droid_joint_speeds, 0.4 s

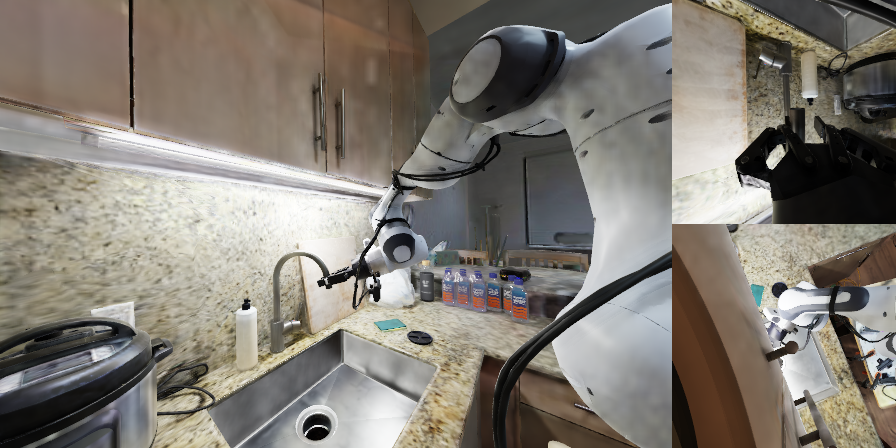R joints -45 12 18 -124 94 125 -131, 645 -148 402, 75 56 -34, -58 81 4, 47. Camera 111 324 587, 70 -71 1, -71 -70 -2

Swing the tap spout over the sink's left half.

[0.13, -0.29, 0.12, -0.35, 0.52, 0.24, -0.09, 0.63]
